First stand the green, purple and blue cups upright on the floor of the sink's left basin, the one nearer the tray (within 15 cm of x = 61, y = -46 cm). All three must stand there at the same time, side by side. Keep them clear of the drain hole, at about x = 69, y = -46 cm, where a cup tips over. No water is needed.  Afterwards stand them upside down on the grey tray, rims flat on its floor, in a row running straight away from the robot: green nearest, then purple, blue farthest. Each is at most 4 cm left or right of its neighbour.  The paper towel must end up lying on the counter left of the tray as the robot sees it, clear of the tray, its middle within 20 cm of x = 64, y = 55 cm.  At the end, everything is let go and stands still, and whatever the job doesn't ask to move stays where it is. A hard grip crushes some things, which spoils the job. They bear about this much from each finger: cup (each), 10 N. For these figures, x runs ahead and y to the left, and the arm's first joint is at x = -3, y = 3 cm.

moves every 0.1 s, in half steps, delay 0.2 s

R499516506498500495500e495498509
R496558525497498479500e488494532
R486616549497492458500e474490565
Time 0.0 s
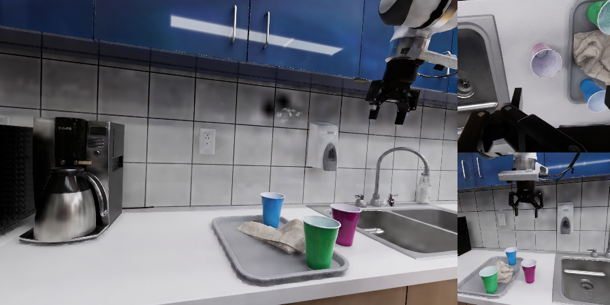C502 R612482412488599512402490480088e609412285

R467674571499484439500e460490601
R433718576501470431500e448494630
R400740566505458437500e443502644
R377736543505448451500e443510639
R377704518505448469500e451516619
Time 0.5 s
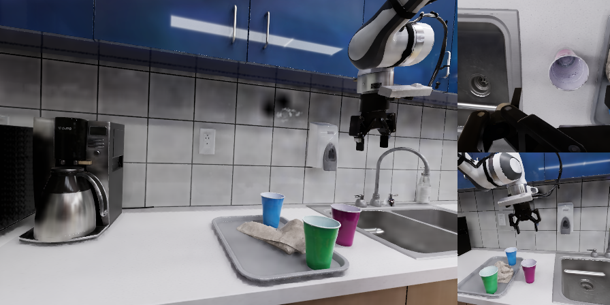C502 R605511421520597512408523468088e604412297

R406644504502460483500e468514582
R452574503504478493500e485510544
R489522508504490496500
R507494513505496498500
R508486511507498499500
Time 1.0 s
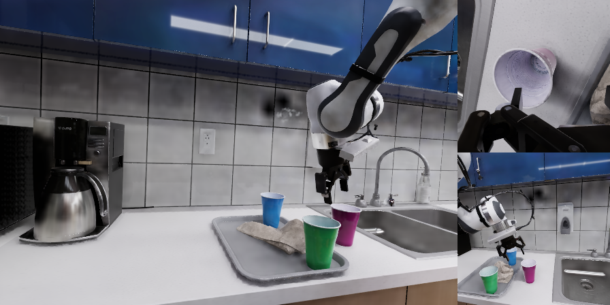C502 R587541421530594517422534447088e597414315

R506486510
R505488507
R504490502
R501492498
R500496496
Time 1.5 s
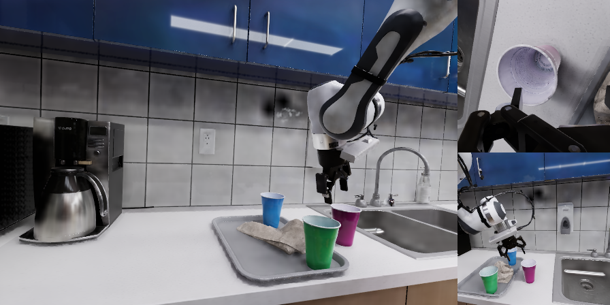C502 R588539423530593520423536447088e597414315

R500500496
R500502496
hold
hold
hold
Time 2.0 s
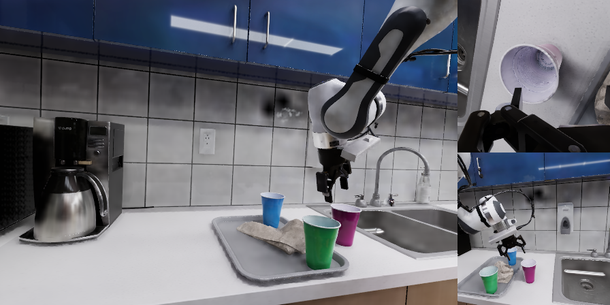C502 R588539423530593521423536448088e597413314

hold
hold
R506524510500500500460
R513546518500500500460
R519574525498502499460
R522594531497502501460
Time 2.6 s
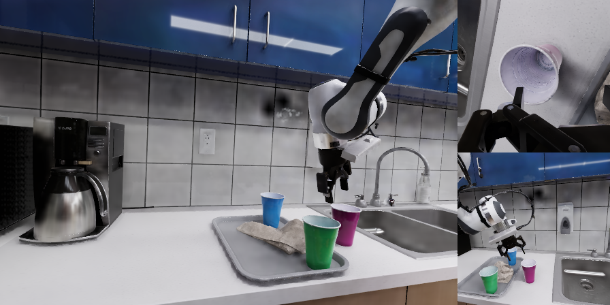C502 R588540423530593521423537448075e597414316

R520590535497502501469
R518578536497500501479
R512550535498500499463
R507528530498500499473
R504512527499502497475
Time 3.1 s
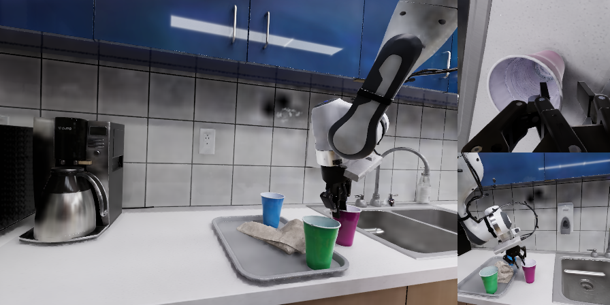C502 R592554425529594520423535447030e597417324

R504506522501502498483
R504506520501500498493
R504506518
R504508515
R501508512
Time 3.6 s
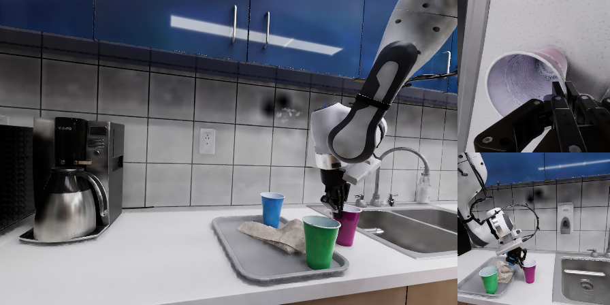C502 R592554427529593521423536448009e597418327

R499506506
R496504503
R496500500
R496496498
R501496498503500495500
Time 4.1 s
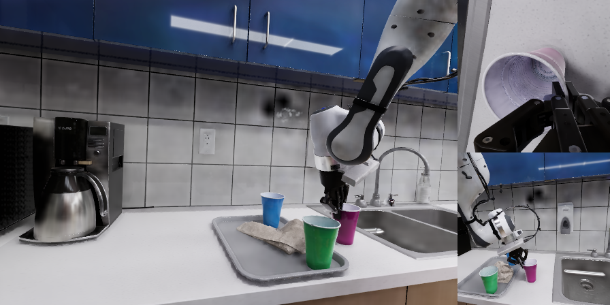C502 R592555428530593520423536447009e596419329

R504496500507502490500
R507496499509502487500
R508498497510502485500
R509498496509502482500
R510498494509504482500
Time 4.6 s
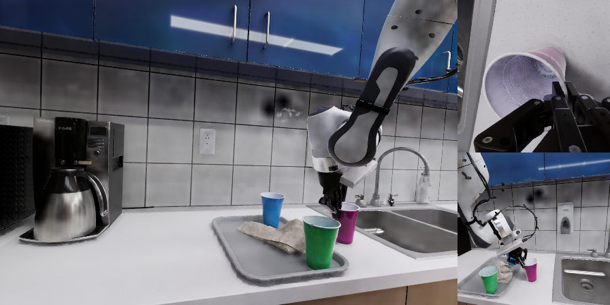C502 R592555430535590526426543449009e595419329

R509496491505504485500
R508494493505504487500
R508488493504504488500
R510482494503504490500
R510462494502502492500
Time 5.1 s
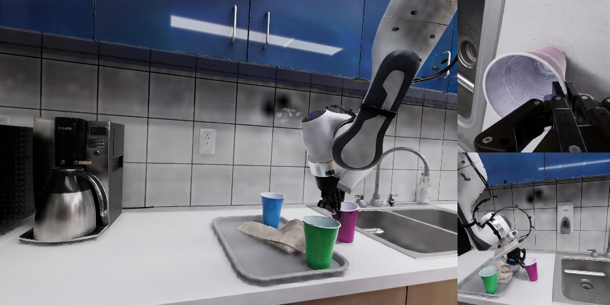C502 R592555430541587529429550451009e594419329

R510442494501502494500
R510408494499502497500
R508382488495502502500
R506402483492502503500
R505434478493500501500
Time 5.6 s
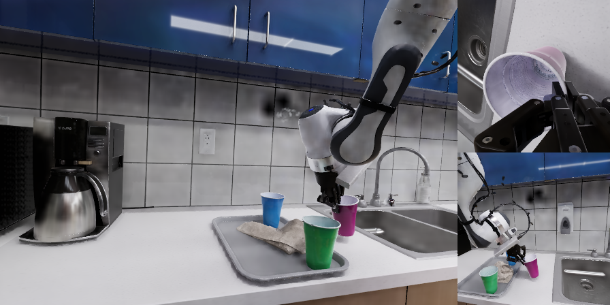C502 R593547432542585531429552453009e595417326

R502468474493500501500
R499492470491500500500
R500502469491502500500
R500500469491502500500
R499498475
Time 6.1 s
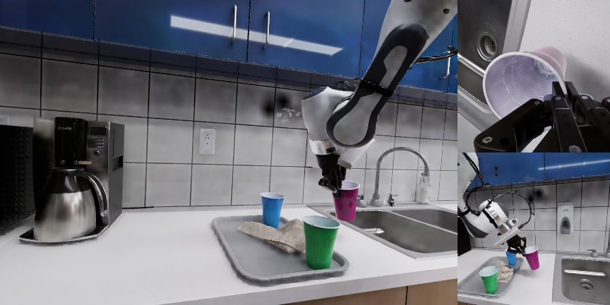C502 R593539432541586530428551452009e596415320

R502494483
R505492491
R504494496
R504498500
hold
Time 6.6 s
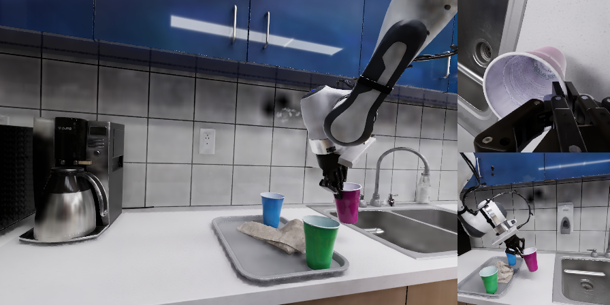C502 R593538429542587527428550451009e596415318

hold
R501502503
R498502504
R498502504
R498502504
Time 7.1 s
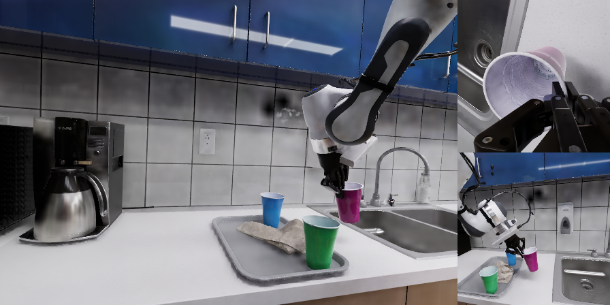C502 R593538428542587527428550451009e597414318

R498502504
R498502504
R498502504
R524508519499494502500
R550512534498488504500
R561516544497486505500
R574520553496484507500
R576522558496482507500
R577522566495480509500
R557518556498484508500
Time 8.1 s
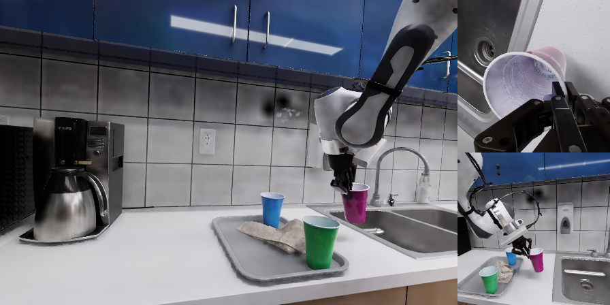C502 R604540433537588528431547445009e599415320

R558518558498484508500
R562520560497484505500
R570520565496482507500
R559518557499486506500
R564520559499484506500
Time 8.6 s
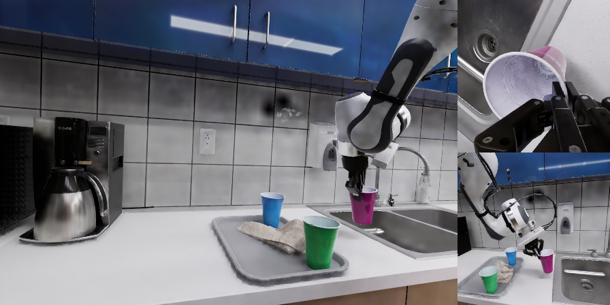C502 R618542441530591528435541436009e602418327

R565522562499482506500
R571522567497480505500
R558518558498484504500
R559526561500484504500
R558532563499484506500
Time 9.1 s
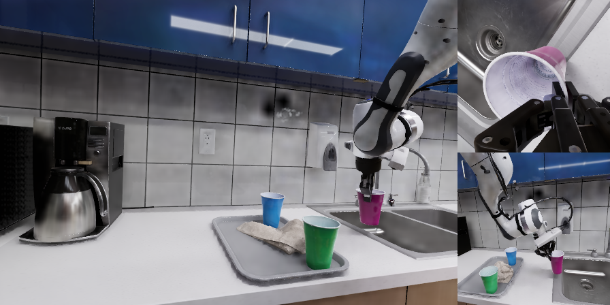C502 R630545448524593528440537429009e606421334

R564538568499482506500
R555532559500486504500
R554544561500486504500
R553554560499486506500
R556562562499484506500
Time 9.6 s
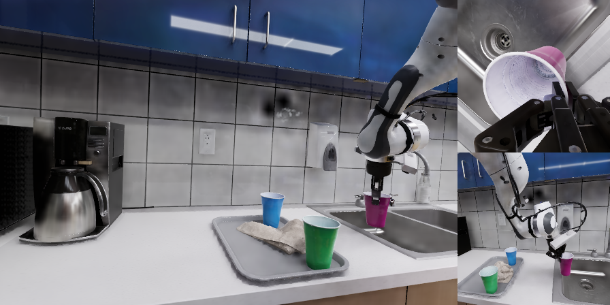C502 R641550455519594527445533423009e613426341

R546554555500488504500
R547562553500488504500
R543568553500488504500
R546578555500488504500
R538566548500490504500
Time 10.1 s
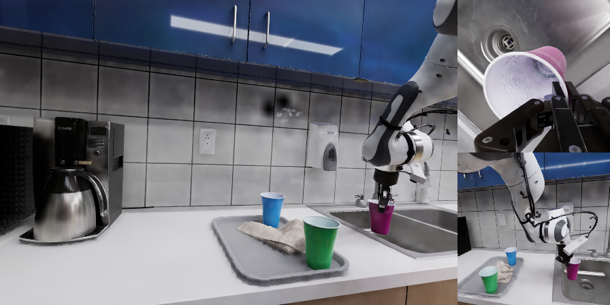C502 R650559460513595527450530419009e621434349

R538572548500490504500
R538576548500490504500
R542584550498490504500
R533568541499492502500
R521574533
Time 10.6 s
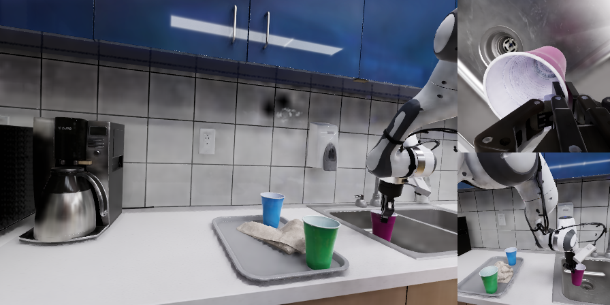C502 R658571466509596526455528415009e628444355

R511582528
R503570524
R503560521
R503538521503498499525
R503522521504498497525
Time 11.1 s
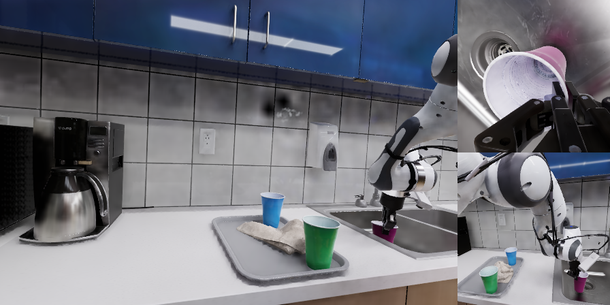C502 R661583467507597525455525414009e632453360

R502510519504498497522
R501506516504496497513
R499508515
R500508513
R501510512
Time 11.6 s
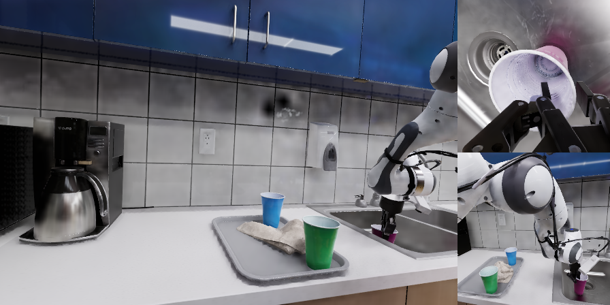C502 R661585469507597525455526414034e633456361

R501508507
R500506504
hold
hold
hold
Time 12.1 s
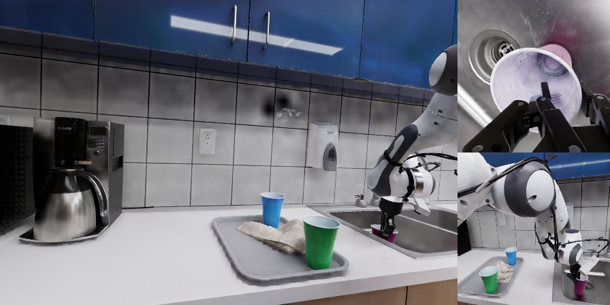C502 R661586470507596526456527414034e633457361

R497460487
R495422475
R491378460
R483346440
R482376433495502502500
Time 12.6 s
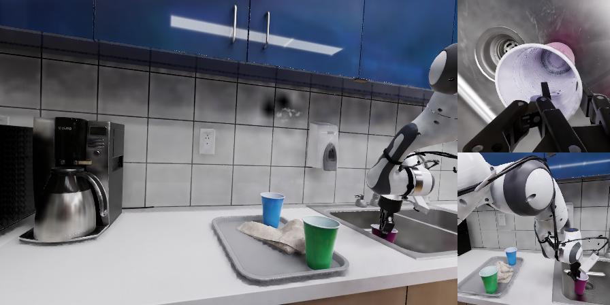C502 R661580472508595529458530414034e632454359

R480374420492504503500
R477374412491504504500
R479408422491504504500
R480438434491504504500
R483472444492504507500
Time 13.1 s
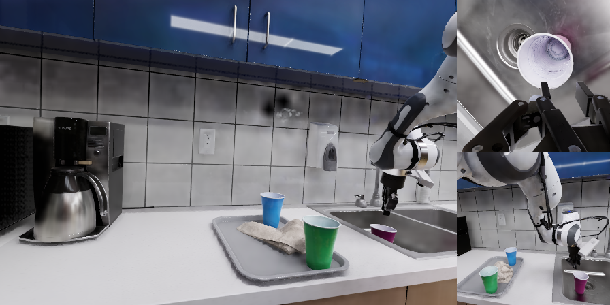C502 R660557467510595530459531414034e629440351

R483496453492504507500
R487502460494504508500
R488502465495504506500
R492496471496502504500
R495490479
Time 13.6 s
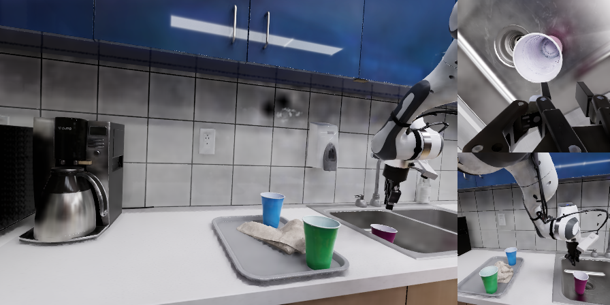C502 R659554463509596528457529414034e628435347

R495490488
R497494496
hold
R501504503
R503504504
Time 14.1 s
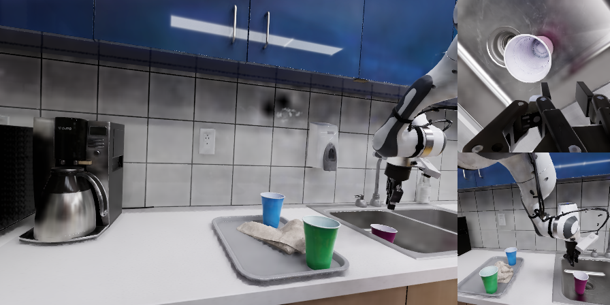C502 R658553460508596526457527414034e627433345

R502504505
R502504505
R502504505
R502502505
R502502505
R502502505
R496502507e500504504
R481502511499502502500e494504508
R457500519499504502500e485504512
R426496527496508503500e471502517
R392492533494512504500e456502520
R366488535492516503500e444500523
R350482536491518500500e432500524
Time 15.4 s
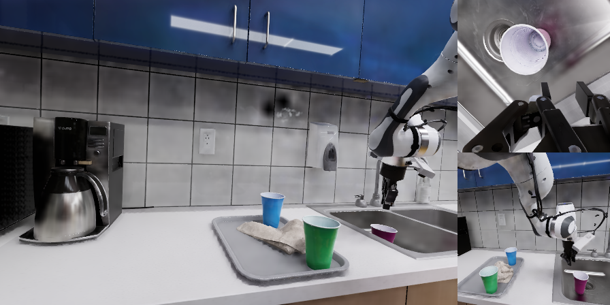C502 R649553462507597525455525414034e624433346

R339478531491520495500e424498522
R331474524491522491500e417496519
R325468515492526489500e411494513
R320462506494528486500e405494506
R318458498495528484500e404492499
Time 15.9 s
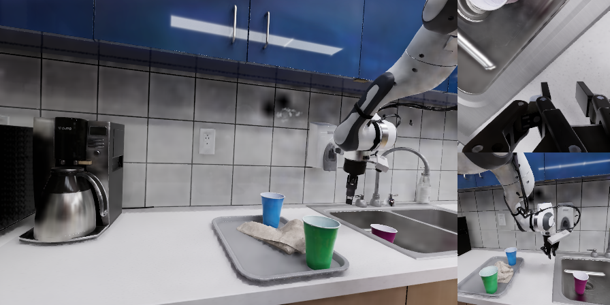C502 R610551467506598518445518418034e610433350

R318454489498530481500e403492492
R320452479501530480500e403492487
R327450473505532480500e407492480
R336448466508532479500e412492476
R349446462510530480500e418492472
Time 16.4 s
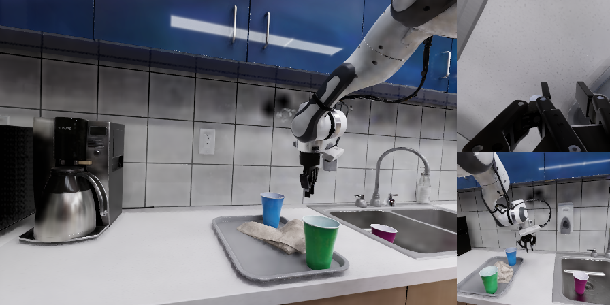C502 R570545463514598514434520427034e593432349

R361446459513530479500e424492468
R378448458516528481500e431492468
R394450462518526482500e440494468
R412454465517522484500e448494469
R431458472516520486500e458496472
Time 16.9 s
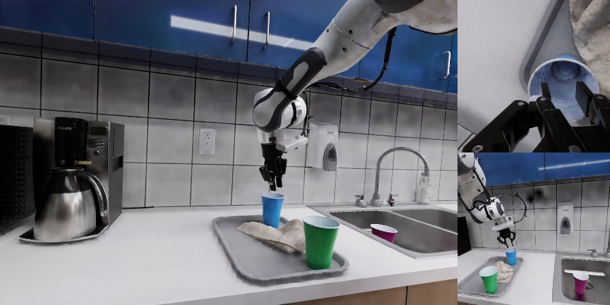C502 R540538453523596515426527439034e580431344

R454464481515518488500e467496477
R478470491513514488500e478496482
R499476502510510489500e488498489
R512480508509508491500
R516482513508506493500
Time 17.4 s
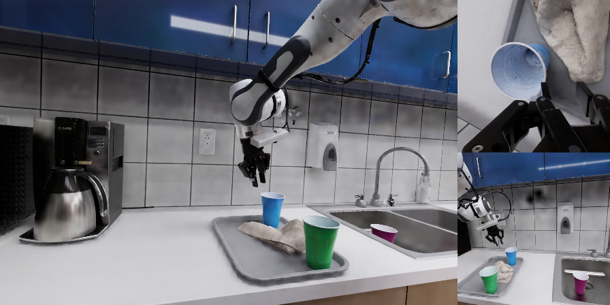C502 R530535448526595517423531445034e575431341

R516482513508506493500
R514482512508504493500
R512484511508504493500
R508486506505504494500
R504490502504502496500
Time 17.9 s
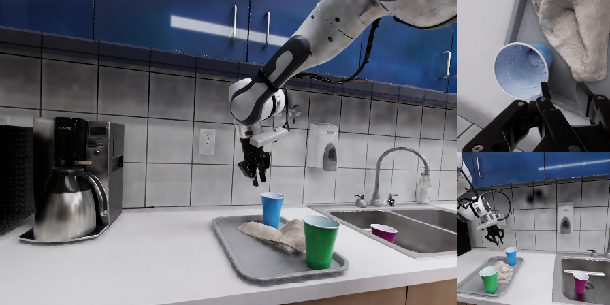C502 R531534449528594519422534447034e574431341

R503494499
hold
hold
hold
hold
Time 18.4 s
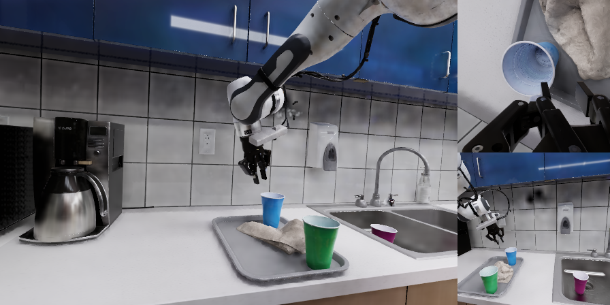C502 R532532450530593520423536448034e574430341

hold
hold
hold
hold
hold
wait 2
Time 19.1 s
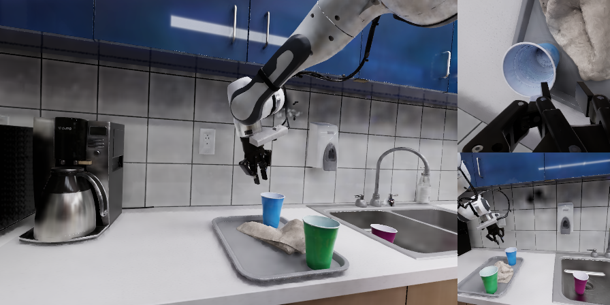C502 R532533449530593520423536448034e574431341

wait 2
R504526509
R513556518
R513560522
R517578533
R518588540
R515584541
R513582540
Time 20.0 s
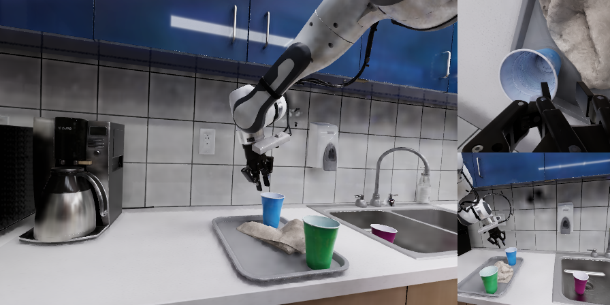C502 R536543451531593519423536447034e573433344

R511578539
R503554533503502504475
R499534529503502504475
R494518526504502502478
R492508525504502502488
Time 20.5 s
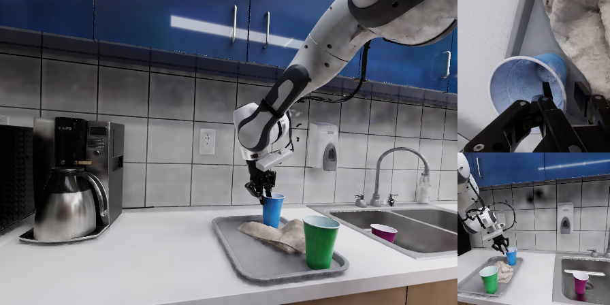C502 R539553453531593519423536447021e572437347

R492508525
R493508523
R494510521
R495510518
R496508512
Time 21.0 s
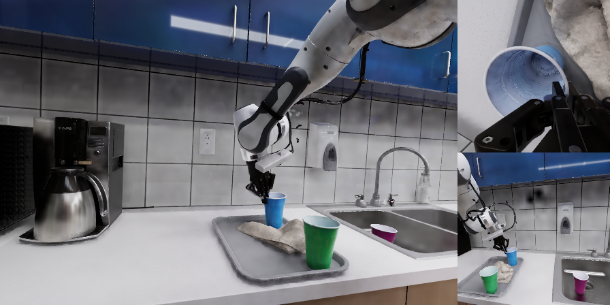C502 R538553455530593520423536448009e572438348

R499504506
hold
hold
R502496496503498495500
R504496497507498490500
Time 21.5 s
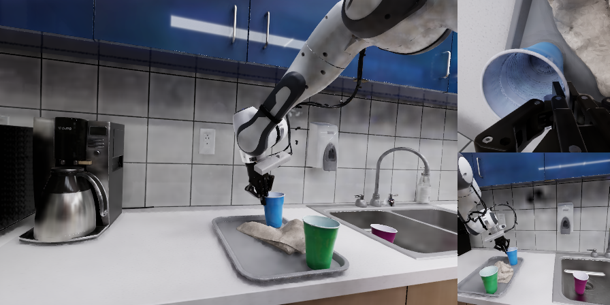C502 R538554457530593520423536448009e571440350

R504498497509500487500
R503500495510500485500
R504500493509500482500
R506500492510500480500
R507496490508502484500
